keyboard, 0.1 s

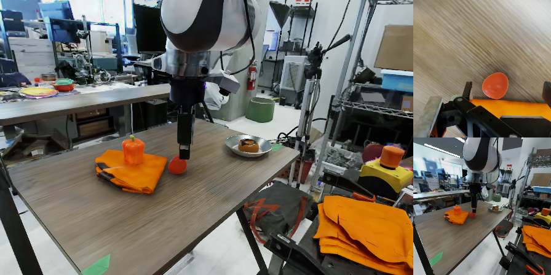R -33 239 507, 0 100 -1, 2 -1 -100, 87. Camera 300, 2 37 93, 100 -6 0

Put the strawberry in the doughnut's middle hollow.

> a1 f5 s1
